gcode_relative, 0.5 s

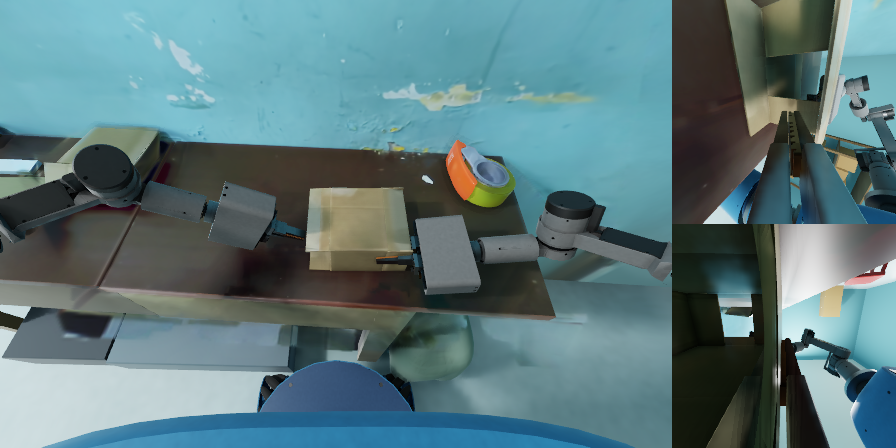R 386 -88 59, 1 98 -17, -100 1 1, 2. L 432 71 69, -1 -88 -47, -1 -47 88, 0. Base. Head 0 57. Camera 148 0 545, 54 0 -84, 0 -100 0

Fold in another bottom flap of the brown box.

T1 G91 G1 X0.0 Y0.0 Z0.0 A0.0 B0.0 C0.0 S0.0
T2 G91 G1 X12.5 Y7.0 Z21.3 A0.0 B0.1 C0.3 S0.0
